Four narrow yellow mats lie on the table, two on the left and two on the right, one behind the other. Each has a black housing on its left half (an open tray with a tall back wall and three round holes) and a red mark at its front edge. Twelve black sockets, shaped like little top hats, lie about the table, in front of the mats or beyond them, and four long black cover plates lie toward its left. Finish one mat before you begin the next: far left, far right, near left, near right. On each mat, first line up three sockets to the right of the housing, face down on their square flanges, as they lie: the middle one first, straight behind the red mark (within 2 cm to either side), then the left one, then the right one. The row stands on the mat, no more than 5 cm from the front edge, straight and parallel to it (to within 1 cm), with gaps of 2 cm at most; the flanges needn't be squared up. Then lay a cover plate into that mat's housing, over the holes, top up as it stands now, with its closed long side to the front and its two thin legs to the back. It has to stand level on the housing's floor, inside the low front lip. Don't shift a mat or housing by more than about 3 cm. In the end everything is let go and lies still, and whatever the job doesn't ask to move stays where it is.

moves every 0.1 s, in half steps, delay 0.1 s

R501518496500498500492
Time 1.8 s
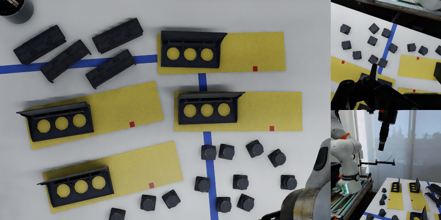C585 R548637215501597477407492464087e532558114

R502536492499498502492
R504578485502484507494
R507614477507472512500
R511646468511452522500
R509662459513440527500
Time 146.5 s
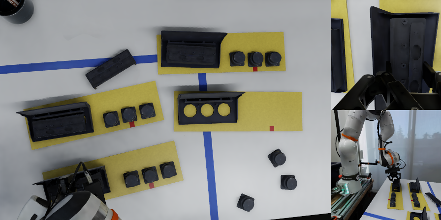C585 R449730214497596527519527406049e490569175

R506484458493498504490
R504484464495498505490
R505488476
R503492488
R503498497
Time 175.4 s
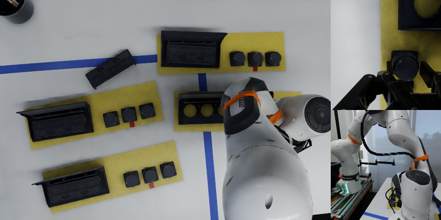C585 R579739259500600500501500600056e523587207

R502508499500500500513
R500508500
R500508500
R500506500
R500506500
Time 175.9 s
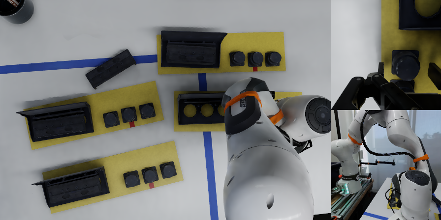C585 R579739258499600500501500600069e523587207

R502504501
R501504502
R503502503
R503500505
R505482504
R506464502
R513432485501502498510
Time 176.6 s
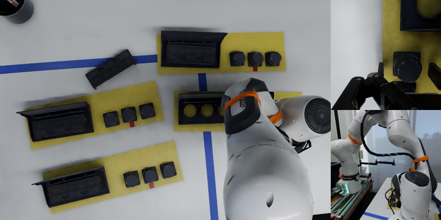C585 R579739258499600500501500600069e523586206

R518404466501502498510
R529404421498502499508
R533414383
R538444351496504505500
R545466334498504506500
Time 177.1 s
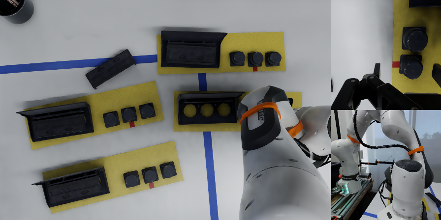C585 R589727248502600500503499600079e526578199

R552484332
R557492335
R551500356503502503500
R543506377
R526512416
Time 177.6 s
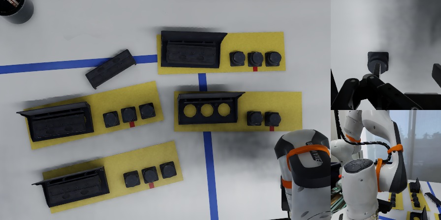C585 R601728218500600499505501600079e535573193

R515518446
R503512474
R498506491
R497500497
hold
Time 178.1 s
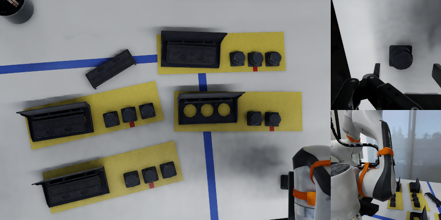C585 R603731211498600501505499600079e541573192

R499498496
R502498494
R500498494
R499498496
hold
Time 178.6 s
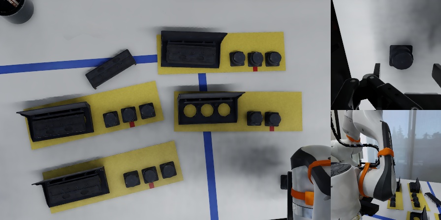C585 R603731211500600500505500600079e541573192

hold
R498496501
R498496501
R498496501
R497496503
R497496503
R498498501
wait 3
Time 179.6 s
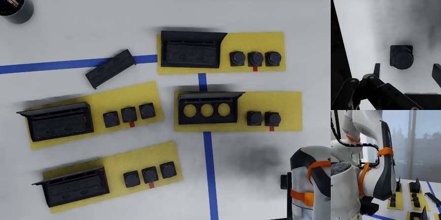C585 R603731211500600501505499600079e541573191

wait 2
R505516504
R509532507
R510546507
R515558504
R515558498
R512552493
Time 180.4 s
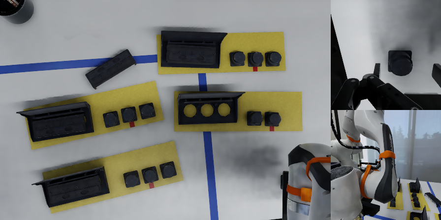C585 R601735211499600502505498600079e542575193

R514542496
R515532500
R516524502
R515520504
R516518502
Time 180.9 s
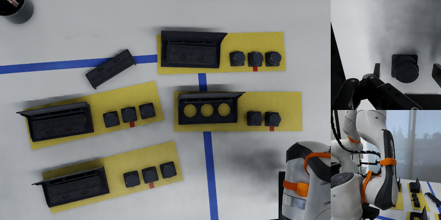C585 R601738210500600501505499600079e544578196

R514518502
R514518502498502499460
R514516502498502499460
R510512501498502499460
R504508501498500499460
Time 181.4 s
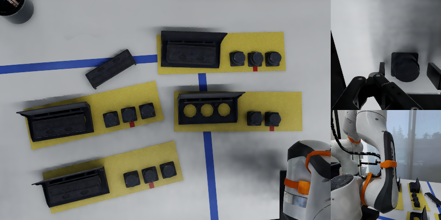C585 R603740211500600500505500600061e545579197

R499502502500500500460
R498498501500500500460
R498496501500502500460
R498496501500502500460
R498496501500502500460
